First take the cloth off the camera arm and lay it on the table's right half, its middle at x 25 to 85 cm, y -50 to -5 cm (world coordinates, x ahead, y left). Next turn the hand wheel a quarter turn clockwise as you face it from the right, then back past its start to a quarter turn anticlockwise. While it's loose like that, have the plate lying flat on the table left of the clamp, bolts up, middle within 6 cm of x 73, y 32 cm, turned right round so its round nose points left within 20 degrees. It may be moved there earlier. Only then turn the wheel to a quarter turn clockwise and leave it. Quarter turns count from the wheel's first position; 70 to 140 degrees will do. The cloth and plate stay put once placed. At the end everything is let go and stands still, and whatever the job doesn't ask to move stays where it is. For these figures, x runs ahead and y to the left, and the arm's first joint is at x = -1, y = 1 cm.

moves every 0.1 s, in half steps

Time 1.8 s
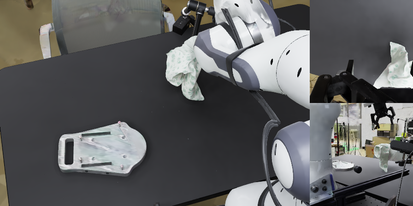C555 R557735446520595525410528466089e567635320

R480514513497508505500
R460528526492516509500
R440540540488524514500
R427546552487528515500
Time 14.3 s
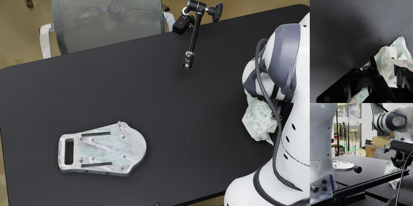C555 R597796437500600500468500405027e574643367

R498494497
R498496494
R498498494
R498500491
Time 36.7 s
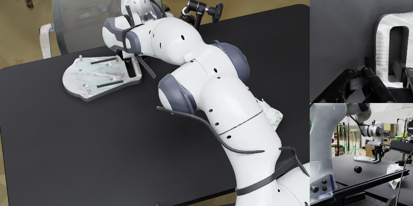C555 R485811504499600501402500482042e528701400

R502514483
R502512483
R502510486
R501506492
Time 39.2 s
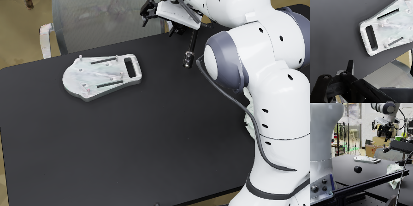C555 R502760496460592502409460511089e551658385

R563432484498522540500
R570440486499524541500
R576450486498524542500
R580458488498524542500
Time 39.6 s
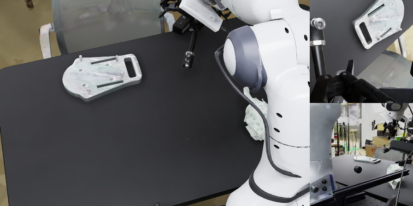C555 R514753495445583508420444523089e560652380

R581466490498522542500
R579470491498522542500
R579472494499522544500
R579474497499522544500
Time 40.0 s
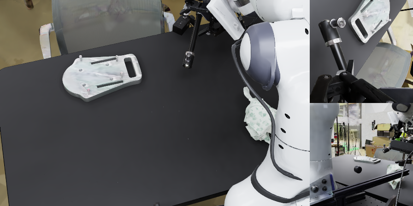C555 R528751494432571515436431534089e567650378

R578474500500522543500
R581474503500524543500
R581472506502524544500
R583472509502524544500
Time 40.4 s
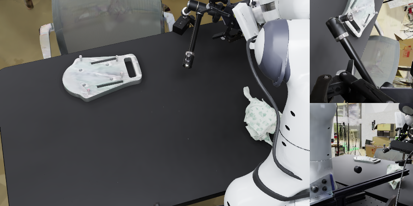C555 R541750493422558524455422543089e573649378

R584478516501522547500
R587486523503522549500
R584500539502520552500
R582514550502518554500
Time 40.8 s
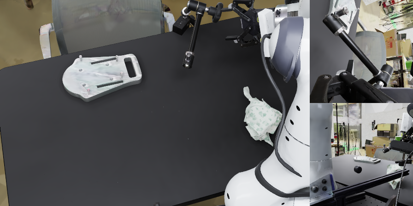C555 R553749493415540533479416549089e581652380

R575526563502514557500
R570532577503510559500
R565540589503506559500
R560546596504504558500
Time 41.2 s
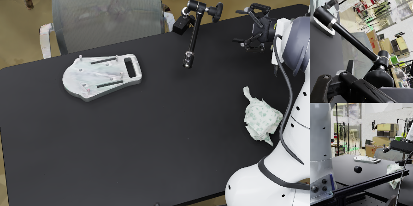C555 R563755498409518538504415552089e590664389

R543532581504502545500
R540528578504502540500
R537518573502502539500
R537512570502502539500
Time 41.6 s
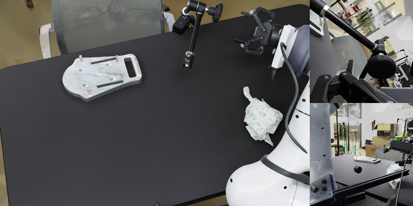C555 R566761505408502539520417552089e598678397

R533506558502502532500
R529510551504500525500
R523508546503500520500
R519506544504500518500
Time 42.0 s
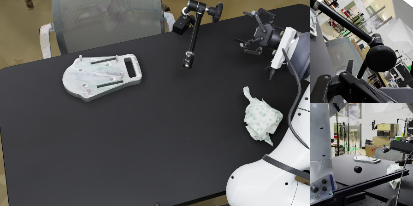C555 R568765509408495539527419553089e601688400

R516504540502502516500
R518502536504502515500
R519502534504502515500
R520502532504502515500
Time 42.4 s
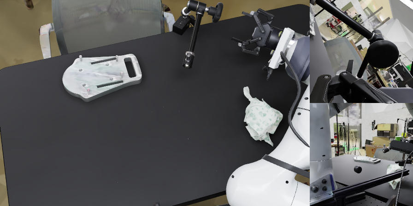C555 R568767512408492539529420553089e601693402

R520500532504500515500
R521496527503500513500
R521492524504500512500
R520490520503502510500
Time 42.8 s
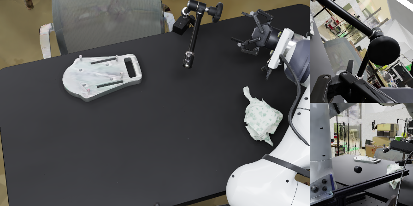C555 R568769513408491539530421553089e602696402

R519488518503502510500
R519486518503502510500
R519486518503502510500
R517490515503502508500
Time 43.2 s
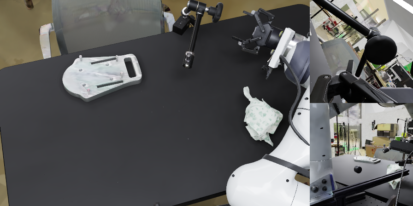C555 R569768514409488540533421552089e602697402

R511494511504500505500
R506494508
R502496506
R498496504
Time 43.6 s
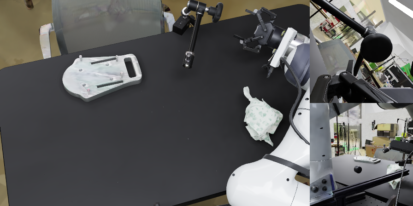C555 R570767516409486539535421551089e603700403

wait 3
R498502497
R498502497
R498502497
R498502497
R498502497
R498502497
R475498507501494502500
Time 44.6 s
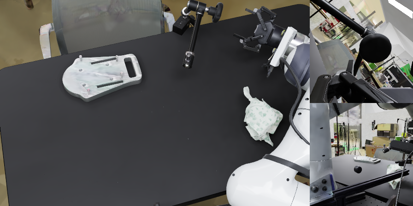C555 R570767516409486539535421551089e603700403

R451494518502486503500
R433492527505482503500
R430492534505480503500
R444498529505482503500
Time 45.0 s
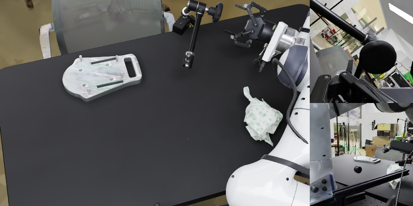C555 R561765519407483533533421552089e599704405

R457500523505484503500
R471502518505486503500
R478502514506488501500
R483502511506490501500
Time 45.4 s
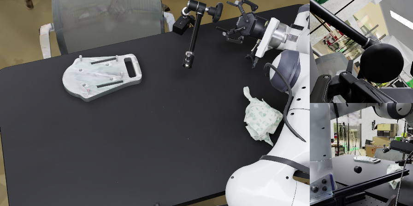C555 R555764521406481528531421553089e597710407

R485500510504490499500
R488500507503492500500
R488500507503492500500
R487500505503492500500
